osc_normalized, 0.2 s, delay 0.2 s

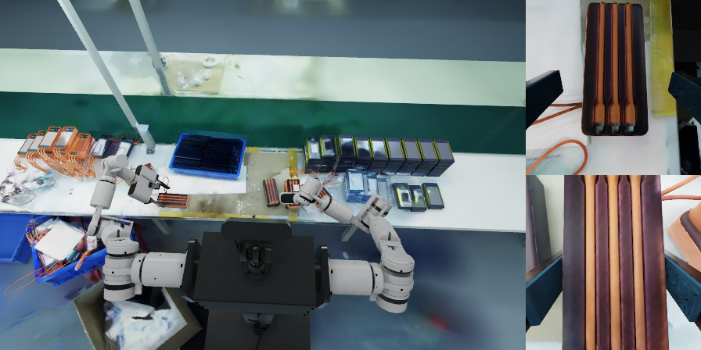R 475 -154 54, 50 2 -86, 5 -100 0, 67. L 442 488 64, -1 -50 -87, -100 1 1, 94. Camera -181 -25 1349, 51 2 -86, 4 -100 0

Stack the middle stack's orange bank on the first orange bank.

[-0.117, -0.014, 0.144, -0.001, 0.002, -0.001, 0.43, 0.000, 0.000, 0.000, 0.000, 0.000, 0.000, -1.00]
